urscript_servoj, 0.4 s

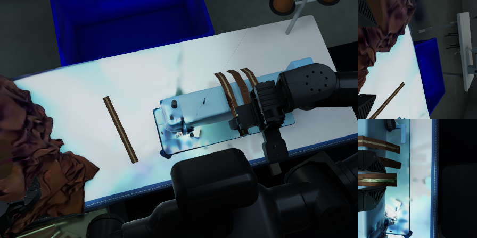R joints 32 -111 -48 -148 -9 -16 82, 252 -172 251, 15 0 -99, -1 100 0, 24. L joints 36 24 82 -146 26 65 -73, 267 457 260, 77 -29 -57, -35 -94 0, 108. Camera -2 78 1252, 30 -8 -95, -25 -97 0
servoj([0.5508, -1.9374, -0.8417, -2.5874, -0.1655, -0.2752, 1.4227]) # right
rq_move(198) # right
servoj([0.6268, 0.4276, 1.4260, -2.5492, 0.4515, 1.1425, -1.2800]) # left
rq_move(0) # left

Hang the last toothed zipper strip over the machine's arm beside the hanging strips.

servoj([0.5838, -1.9241, -0.8061, -2.6239, -0.1023, -0.2454, 1.4003]) # right
rq_move(254) # right
